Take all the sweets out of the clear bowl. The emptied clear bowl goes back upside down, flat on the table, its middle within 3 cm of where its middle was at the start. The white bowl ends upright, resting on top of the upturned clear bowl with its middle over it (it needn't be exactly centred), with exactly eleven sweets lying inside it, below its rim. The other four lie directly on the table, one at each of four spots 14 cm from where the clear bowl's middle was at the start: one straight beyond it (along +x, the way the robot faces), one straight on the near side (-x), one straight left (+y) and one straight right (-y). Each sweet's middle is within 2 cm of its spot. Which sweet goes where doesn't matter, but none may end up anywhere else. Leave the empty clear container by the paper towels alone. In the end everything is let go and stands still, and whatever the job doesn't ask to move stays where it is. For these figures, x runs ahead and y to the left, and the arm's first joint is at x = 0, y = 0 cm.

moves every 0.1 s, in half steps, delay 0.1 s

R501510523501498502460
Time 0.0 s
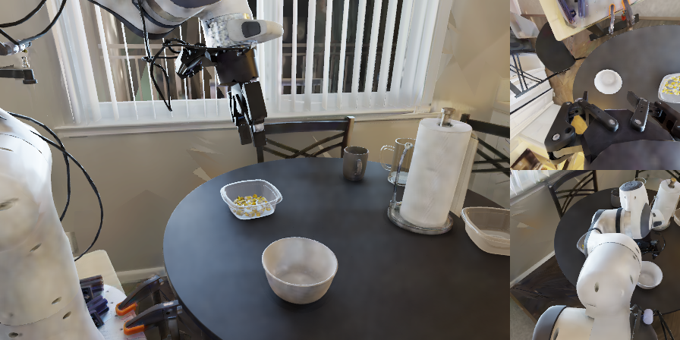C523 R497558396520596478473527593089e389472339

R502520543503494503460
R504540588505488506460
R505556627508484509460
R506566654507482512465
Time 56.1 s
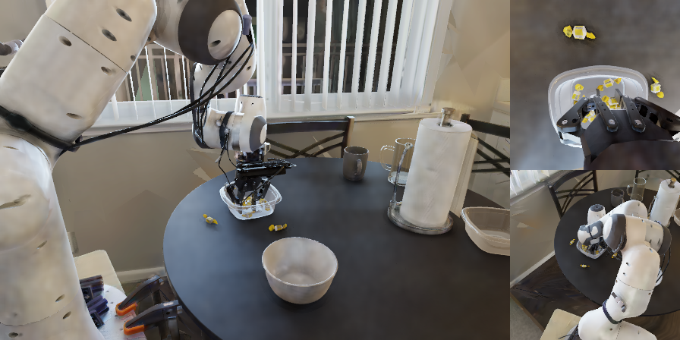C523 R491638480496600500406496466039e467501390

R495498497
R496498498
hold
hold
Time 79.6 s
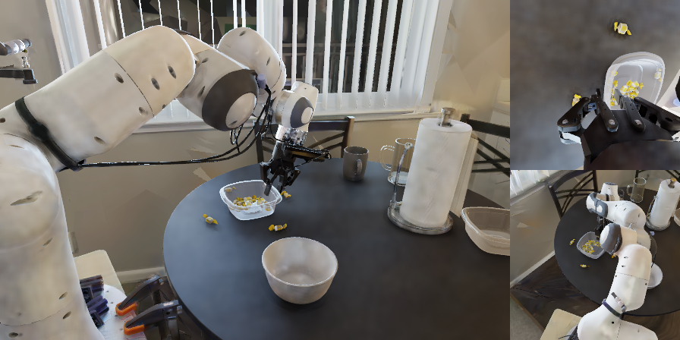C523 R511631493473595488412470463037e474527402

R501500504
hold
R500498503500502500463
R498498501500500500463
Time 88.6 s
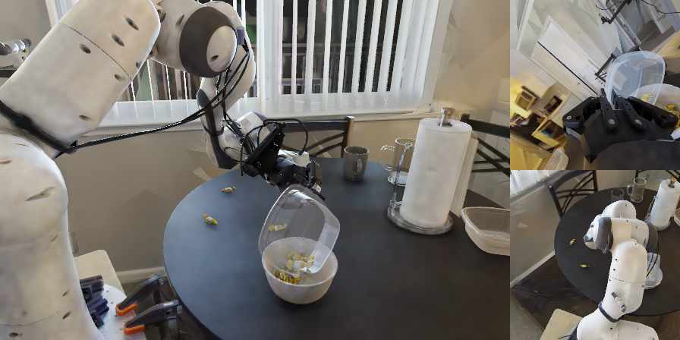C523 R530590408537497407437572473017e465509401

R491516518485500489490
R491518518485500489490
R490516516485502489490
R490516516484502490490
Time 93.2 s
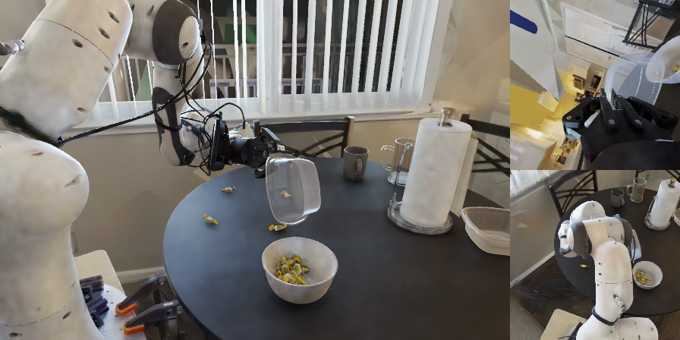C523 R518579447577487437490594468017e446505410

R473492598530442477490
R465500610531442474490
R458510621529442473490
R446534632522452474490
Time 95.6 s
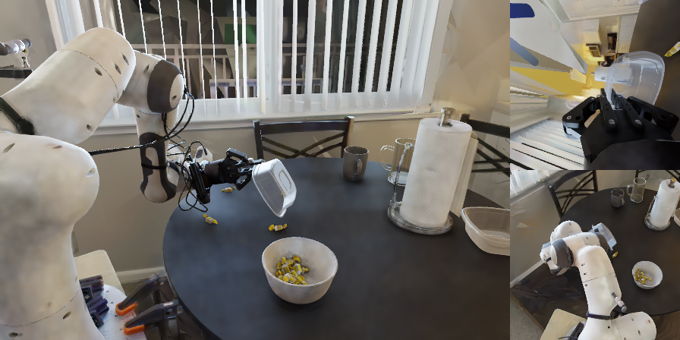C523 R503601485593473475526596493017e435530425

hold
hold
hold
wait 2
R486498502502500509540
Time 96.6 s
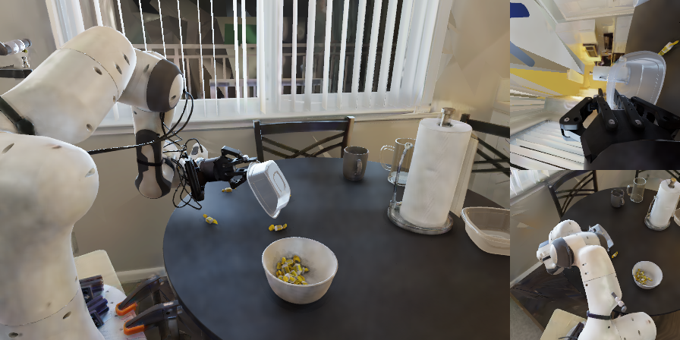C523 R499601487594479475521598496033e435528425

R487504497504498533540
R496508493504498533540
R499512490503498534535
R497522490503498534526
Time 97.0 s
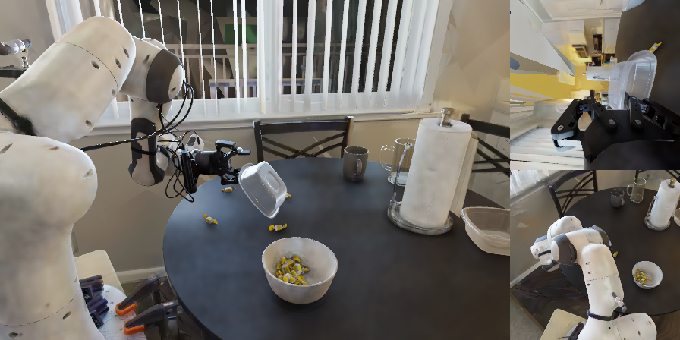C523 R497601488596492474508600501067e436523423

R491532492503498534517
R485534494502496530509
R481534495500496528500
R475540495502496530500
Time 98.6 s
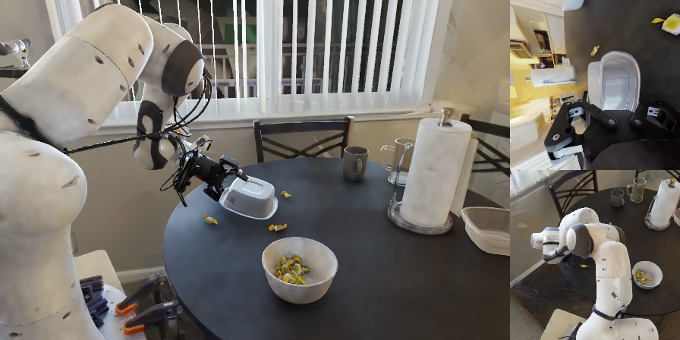C523 R490627490585548477454588515089e447516416

R475506492499496511500
R469502494496496508500
R465500496498496507500
R465498496497496505500
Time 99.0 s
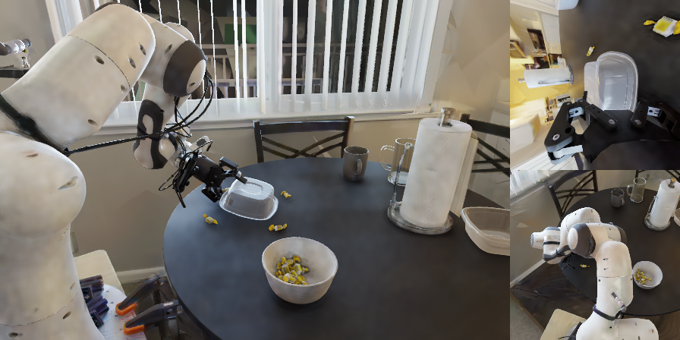C523 R488629491583552478451586515089e448516416

R463498497495496504500
R462496498
R459494498
R457488499
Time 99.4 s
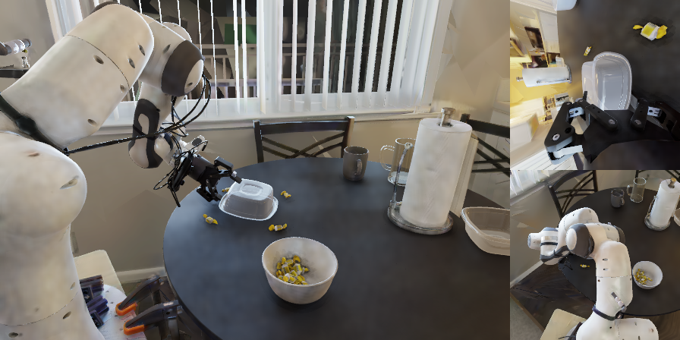C523 R483629492582553479449585515089e447516416

R455480499
R457458499
R459438501
R469414500
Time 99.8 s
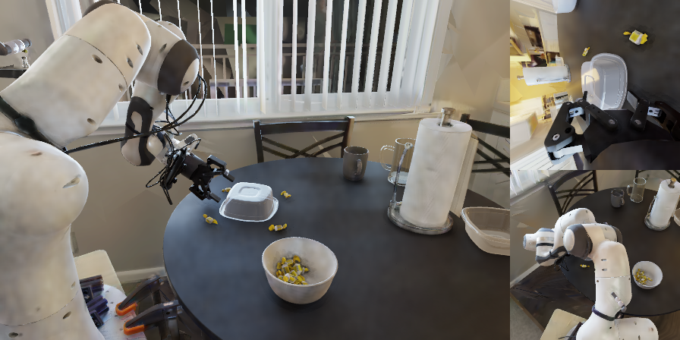C523 R478627493582553479449585514089e445515417

R475398498
R484420493
R490448488
R493478482
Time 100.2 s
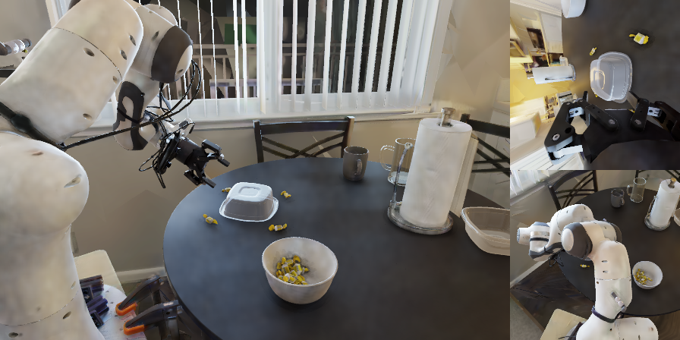C523 R475615495582553479449585516089e442510415

R496496480493498501500
R497500484
R501498489
R503494497
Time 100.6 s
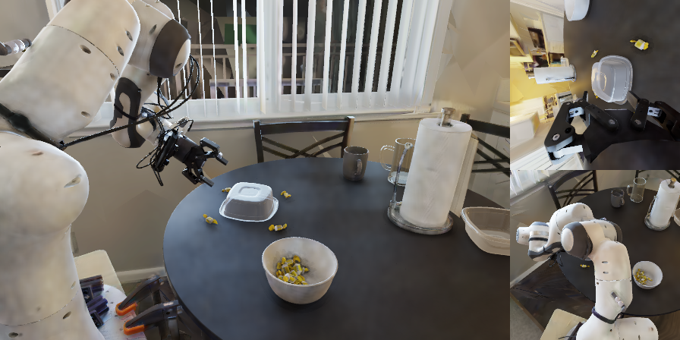C523 R474614493582553478448585513089e442508414

R503492503
R500496506
R498500507
R498504504
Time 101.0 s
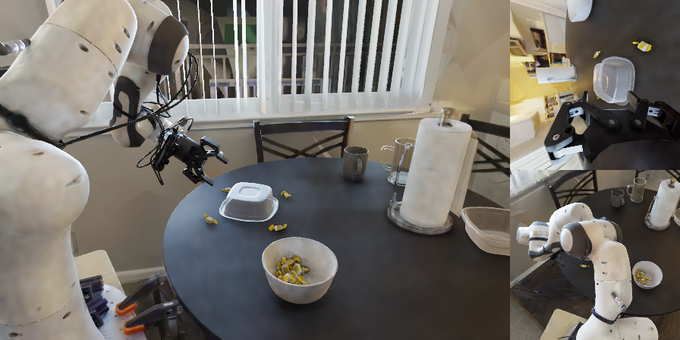C523 R474613492582552478449585513089e441507413

R498506504
R500506503
R500506503
R500504503
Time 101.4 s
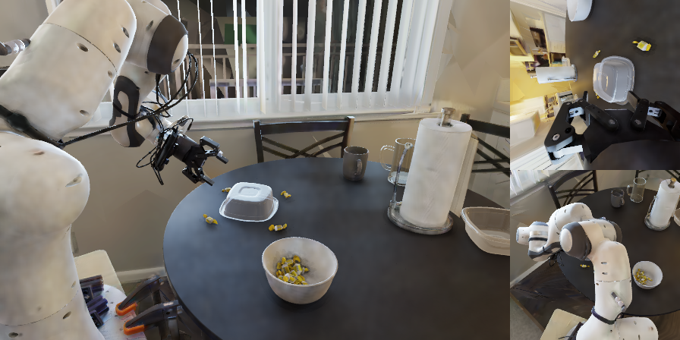C523 R474613493582553478449585513089e441507414

hold
hold
hold
R511482491505504509460
R522462479509506516460
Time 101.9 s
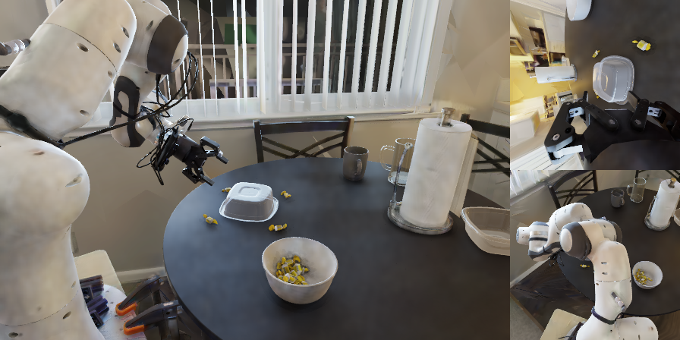C523 R474613493582553478448585513088e441506413

R542438441512510529460
R558418401515512540461
R562430356516510541470
R558450323515508537479
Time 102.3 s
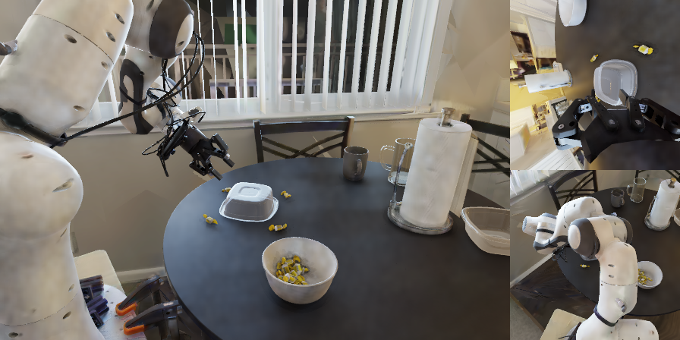C523 R479608487571567477437574522054e445497404

R547474301512506529488
R534492291509506526500
R527498292509506524500
R526494295509506524500
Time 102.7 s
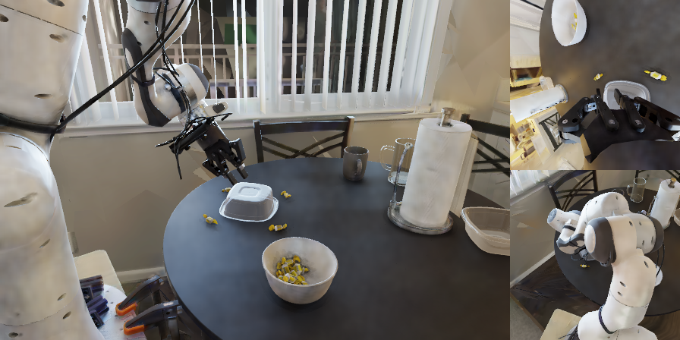C523 R489606463555581479425558531037e444480382

R529490298509506524500
R534488301511506522500
R538490306510506521500
R536494310510504521500
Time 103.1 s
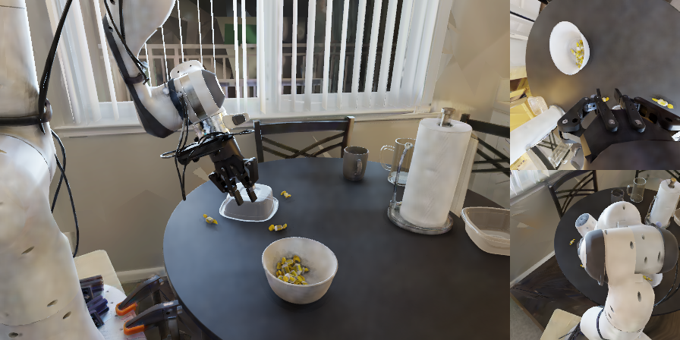C523 R494607435539590482418543539037e432471366

R532516342506502516500
R531538375505500512500
R518550422501498507500
R511556457500496506500
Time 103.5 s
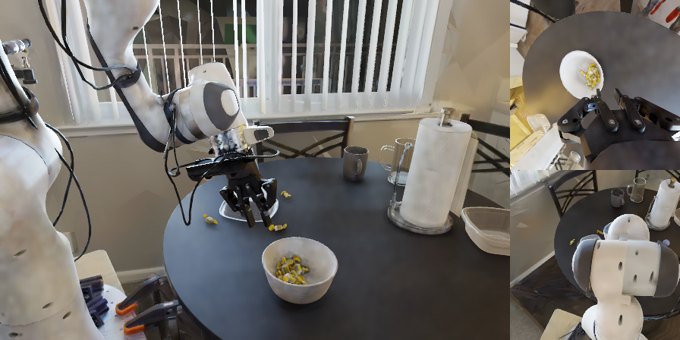C523 R501609412530594485417534544037e424468360

R504542483498494504500
R502532499
R500520506
R501514507
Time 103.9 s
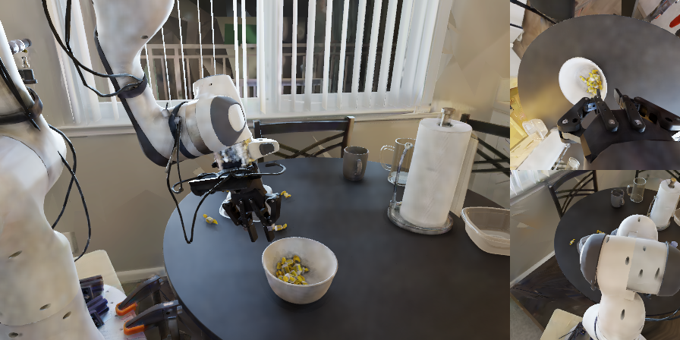C523 R502614407529595486416532543037e427468359

R502510506
R502510506
R502508506
R502506506
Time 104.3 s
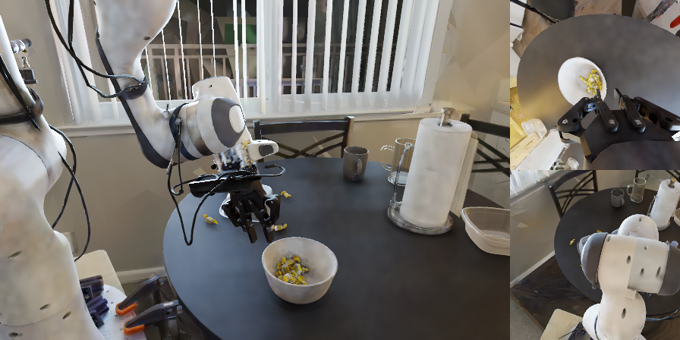C523 R501615407529595486415532542037e428469360

R502504506
R503502503
hold
hold
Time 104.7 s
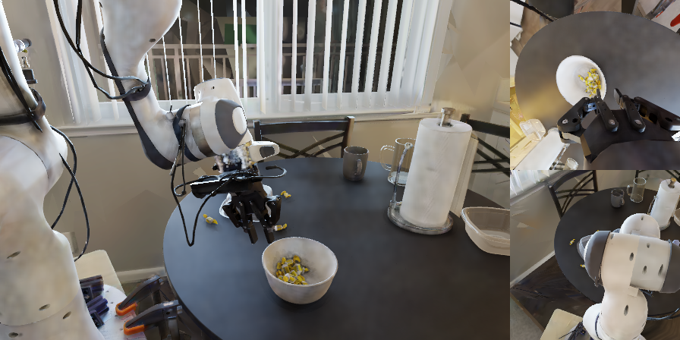C523 R502615408529595486415532542037e430469360

R499498496
R499498496
R499498496
R499498496
R500496497
R500496497
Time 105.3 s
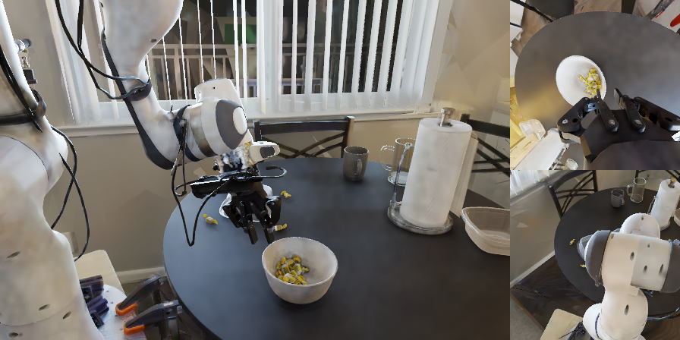C523 R502616408528595486415532542037e431469360

R500496497
hold
hold
hold
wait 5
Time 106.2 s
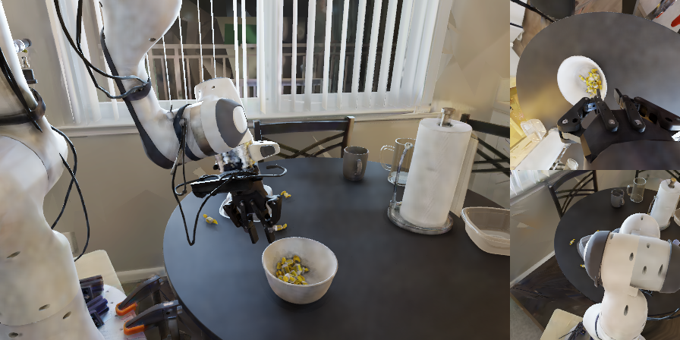C523 R502615408529595486415532542037e430469360

hold
R497502500
R500516497
R505530496
R508546494
R512560493
R517562496
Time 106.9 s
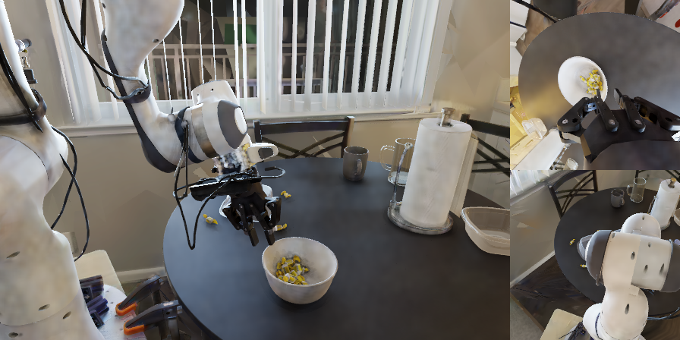C523 R502617407531594484416535541037e432469360

R520560502504502505500
R518546509505502506500
R515534511507502505500
R512524514505502503500
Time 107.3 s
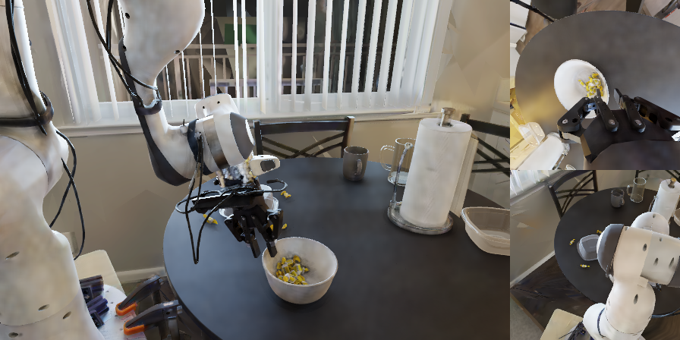C523 R503623405530594484416534541037e439471360

R510518512
R508516509
R506516508
R506514508
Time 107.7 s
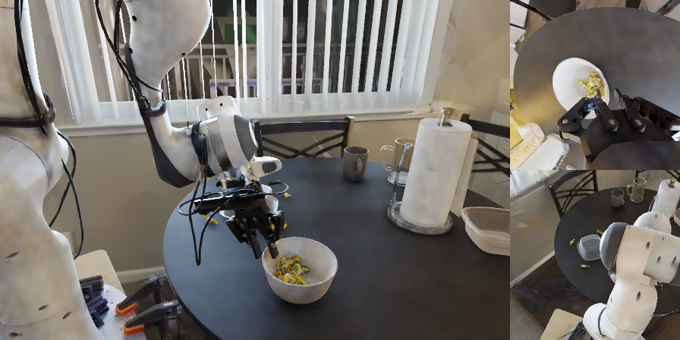C523 R504624405530594484416534542037e442472361

R504512507
R501508507
R500504506
hold
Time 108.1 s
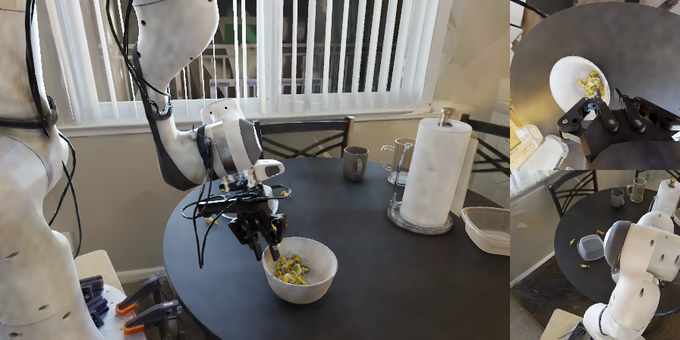C523 R505625406529595485416533543037e444473361

R500496500
R499494498
R500494497
R500496497
R500496497
R500496497
R500496497
R500496497
R500496497
R500496497
R497496497
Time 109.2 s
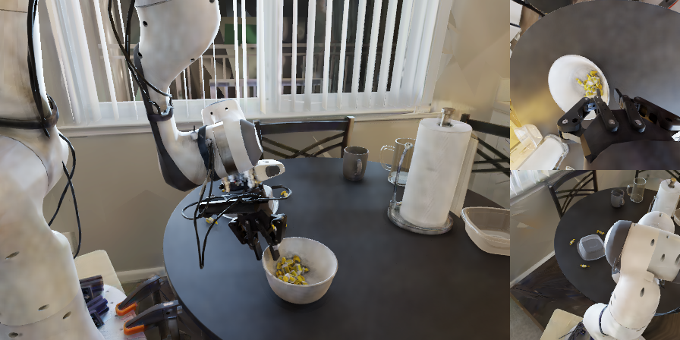C523 R505626407529595486416532543037e445473361

R497498497
R496500495
R495500497
R495500497498500501463
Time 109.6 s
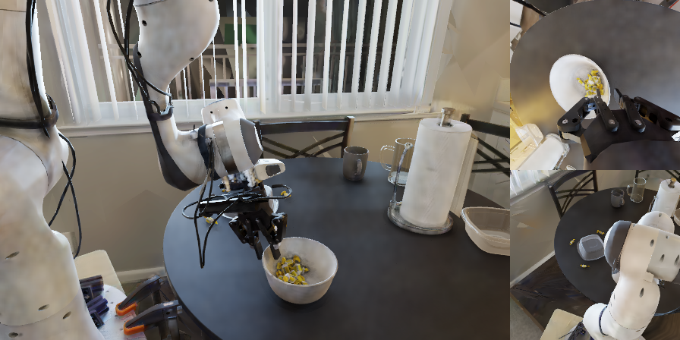C523 R505625407529595486416533543037e445473361

R496500498498500501463
R499498498498500501465
R499498498500500500475
R499498498500500500484
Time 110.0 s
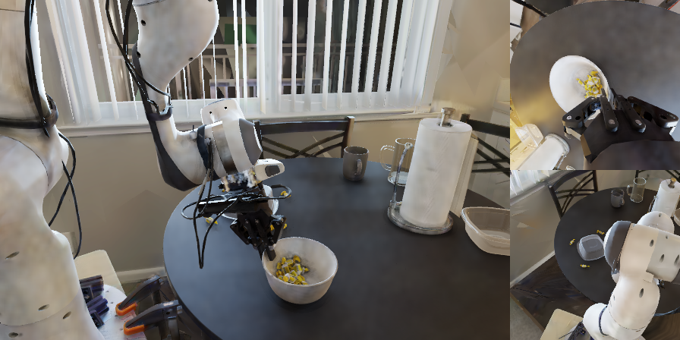C523 R505625406529595485416533543013e444473361

R497498500498500501492
R496478511498500501492
R494456521498498501492
R488412542
